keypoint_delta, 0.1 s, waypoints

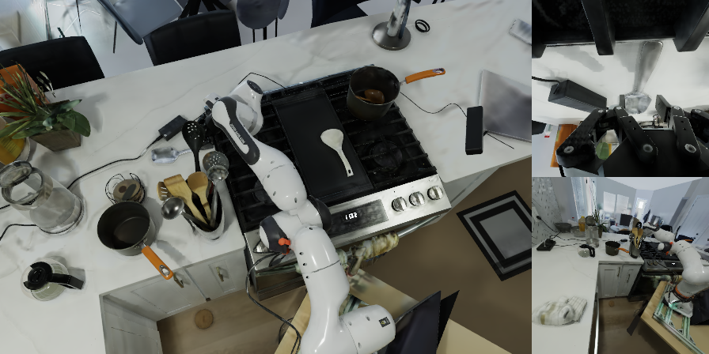R -276 1186 778, -69 70 -17, 23 0 -97, 44. Camera 1236, 0 89 46, 100 0 0

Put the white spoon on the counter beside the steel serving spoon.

R567448490510508508498506515
